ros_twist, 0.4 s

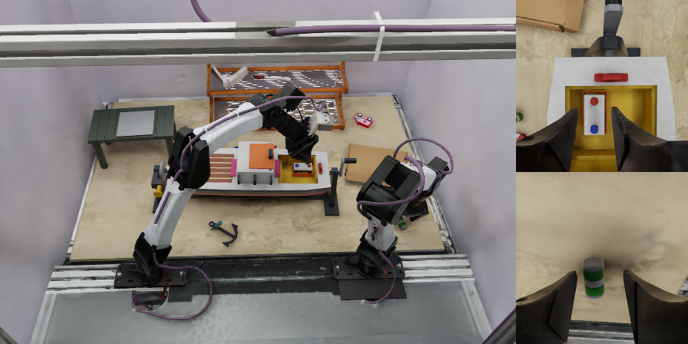R 161 -443 24, 35 4 -94, 16 -99 2, 53. L 293 -154 179, -4 -72 -70, -100 5 1, 36. Camera -638 29 1172, 66 -2 -75, -4 -100 0

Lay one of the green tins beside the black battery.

right_twist: {linear: {x: -0.001, y: 0.000, z: -0.003}, angular: {x: 0.01, y: 0.01, z: 0.00}}
right_gripper: {position: 0.052}
left_twist: {linear: {x: 0.000, y: -0.001, z: -0.003}, angular: {x: 0.00, y: 0.01, z: 0.00}}
left_gripper: {position: 0.036}
